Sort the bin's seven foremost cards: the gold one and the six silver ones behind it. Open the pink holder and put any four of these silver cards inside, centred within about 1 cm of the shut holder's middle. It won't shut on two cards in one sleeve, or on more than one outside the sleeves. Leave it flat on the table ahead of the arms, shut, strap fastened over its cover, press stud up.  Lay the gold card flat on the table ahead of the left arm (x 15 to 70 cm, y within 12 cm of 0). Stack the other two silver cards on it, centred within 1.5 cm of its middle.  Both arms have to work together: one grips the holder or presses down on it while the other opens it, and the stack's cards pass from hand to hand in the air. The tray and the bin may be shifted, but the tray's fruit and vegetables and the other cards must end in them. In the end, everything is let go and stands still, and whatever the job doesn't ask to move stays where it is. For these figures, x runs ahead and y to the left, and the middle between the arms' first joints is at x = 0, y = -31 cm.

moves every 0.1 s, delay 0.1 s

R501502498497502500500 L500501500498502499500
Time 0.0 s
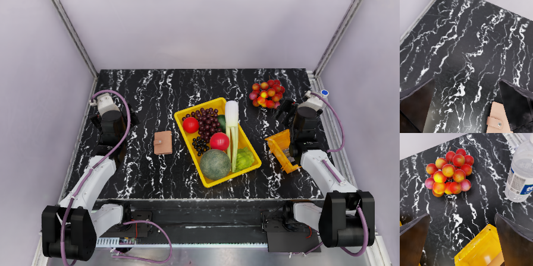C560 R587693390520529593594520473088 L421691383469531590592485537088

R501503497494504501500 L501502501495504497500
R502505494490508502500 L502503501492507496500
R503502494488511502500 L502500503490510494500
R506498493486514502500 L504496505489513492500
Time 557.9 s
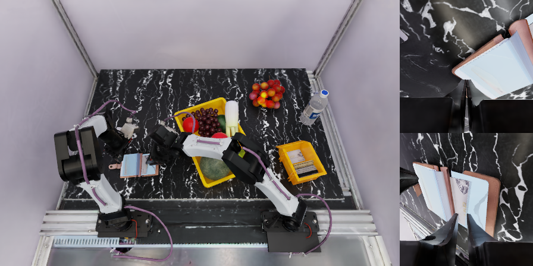C560 R445733353439577520579562500010 L416738357519598501583485446000

R496485501503501500500
R495484501503501500500
R495486501503501501500
R496489500
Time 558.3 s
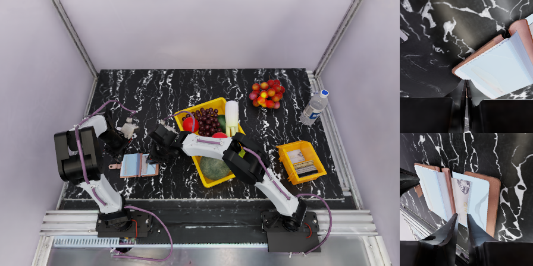C560 R445732354440577522579561500010 L416738357519598501583485446000

R499495499
hold
R501504500
R501504500
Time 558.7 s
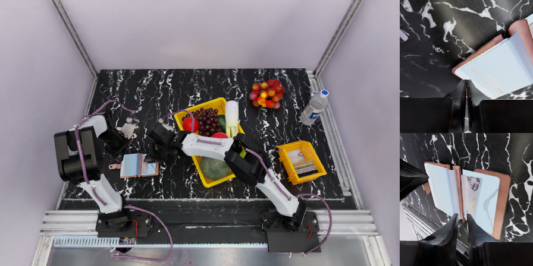C560 R444729354440576524578562501010 L416738357519598501583485446000

R500503500
R500503500
R500503500
R500503500
R500503500
R500503500
R500503500
R504509500500500497500
R508516500500500495500
R508521500500500494490 L501493500
R509526500500500494490 L501486500
R508530500499500494495 L502479501500499499514
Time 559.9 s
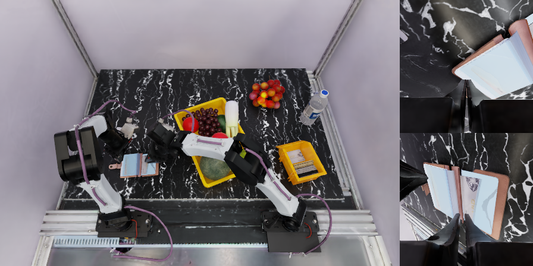C560 R444729354440576524579561501003 L416738357519598501583484446000

R508534499499500494500 L503472502500497498506
R508534499499500495500 L501473503498490499507
R508533499499500495500 L496475505497483501500
R508532499499500495500 L494480506496478502507
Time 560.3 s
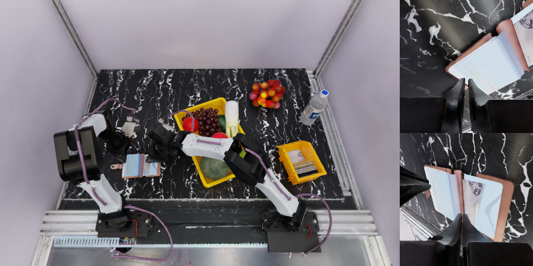C560 R444730354441577524579561501000 L420735356528596499583475450004

R507530499499500495500 L494484505495475502506
R507530499499500495500 L492487505493474502510
R507530499499500495500 L491489505493473502506
R507527498498500495500 L491490506492473503509
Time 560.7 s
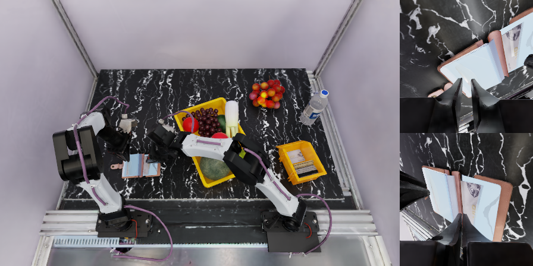C560 R445732354441577525580560501000 L423733357534594500590467470013

R506518499499500496500 L492490506493473503506
R502506500 L491491507493474503508
R503506499 L490493508494476503505
R503506499 L488498507496482505500
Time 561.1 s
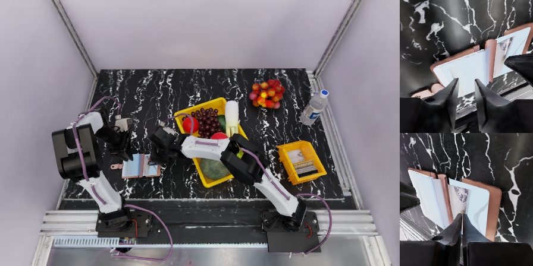C560 R445736354443578524581559501000 L426733357540592501592460495023

R503506499 L487503507498489507500
R503506499 L485507508500494509500
R503506499 L484511506500497509500
R503506499 L484509503500498509500
